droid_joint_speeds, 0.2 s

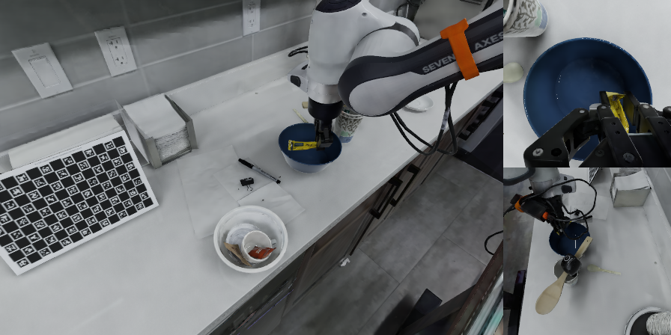R joints 31 12 -13 -119 -11 128 -24, 552 145 102, 2 -19 -98, -76 63 -14, 23. Camera 256 618 570, 53 -43 -73, -63 -78 1

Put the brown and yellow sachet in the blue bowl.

[-0.07, 0.14, -0.05, 0.00, -0.04, 0.15, 0.07, 1.00]
